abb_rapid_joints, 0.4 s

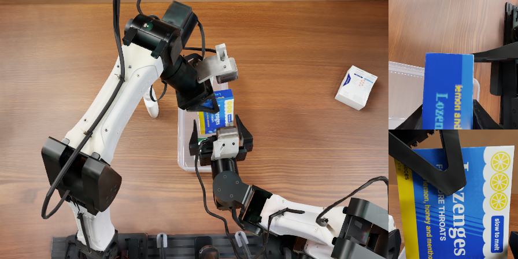R joints 63 82 21 53 56 4, 274 -27 199, 99 11 -8, 11 -99 2, 94. L joints -28 113 113 -84 38 48, 302 -17 243, -21 -59 -78, -93 -13 35, 32. Camera 31 27 911, 30 0 -95, -2 -100 0
T_ROB_R: MoveAbsJ [62.8,82.0,21.4,52.8,55.8,4.3], vmax, fine, tool0;
T_ROB_R: g_MoveTo 93.7;
T_ROB_L: MoveAbsJ [-27.7,112.8,113.0,-84.4,37.7,47.5], vmax, fine, tool0;
T_ROB_L: g_MoveTo 32.3;

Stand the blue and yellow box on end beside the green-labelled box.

T_ROB_R: MoveAbsJ [62.7,82.4,21.2,52.9,55.2,4.1], vmax, fine, tool0;
T_ROB_R: g_MoveTo 94.6;
T_ROB_L: MoveAbsJ [-27.7,112.7,112.8,-85.3,38.8,47.6], vmax, fine, tool0;
T_ROB_L: g_MoveTo 29.2;
